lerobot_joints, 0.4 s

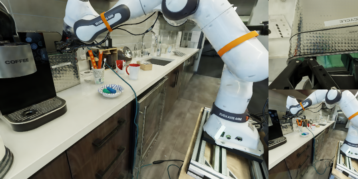R joints 8 42 8 -69 -29 146 36, 872 186 202, 61 -4 -79, 9 100 2, 50. Camera 86 637 351, 48 -77 -41, -84 -55 5
{"j1.pos": 7.9, "j2.pos": 42.2, "j3.pos": 8.3, "j4.pos": -68.6, "j5.pos": -29.1, "j6.pos": 145.7, "j7.pos": 36.1, "grip.pos": 57}

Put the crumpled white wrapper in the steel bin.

{"j1.pos": 8.6, "j2.pos": 40.1, "j3.pos": 7.3, "j4.pos": -72.3, "j5.pos": -31.4, "j6.pos": 146.9, "j7.pos": 39.2, "grip.pos": 56}
